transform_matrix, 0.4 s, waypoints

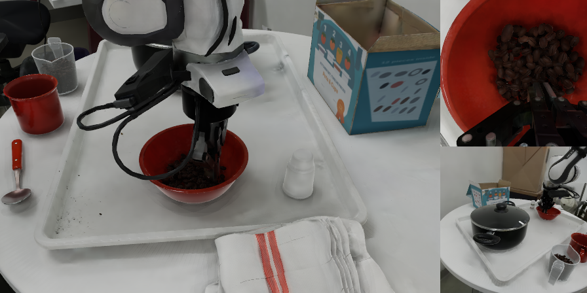R 642 -205 21, 0 -1 -100, 35 94 -1, 7. Camera 621 -675 442, 6 78 -62, 100 -7 0
matrix: -0.937 0.349 0.000 0.642 0.349 0.937 -0.007 -0.205 -0.002 -0.006 -1.000 0.021; gripper: 0.007

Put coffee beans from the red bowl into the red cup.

matrix: -0.937 0.350 -0.004 0.641 0.350 0.937 0.001 -0.204 0.004 0.000 -1.000 0.088; gripper: 0.000
